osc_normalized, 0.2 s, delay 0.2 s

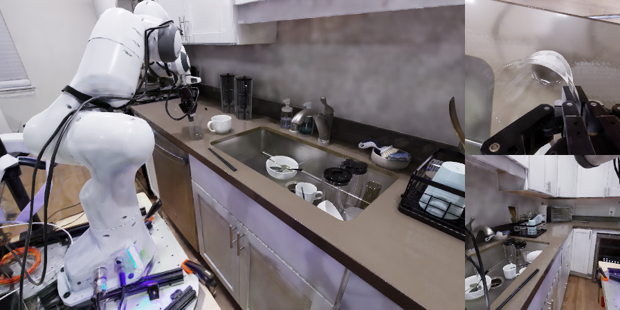R 475 526 96, 3 -17 -99, -20 97 -17, 7. Camera -20 -506 458, 53 72 -46, 80 -60 -2

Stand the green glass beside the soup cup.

[0.001, 0.003, -0.001, 0.000, 0.000, 0.000, 1.00]
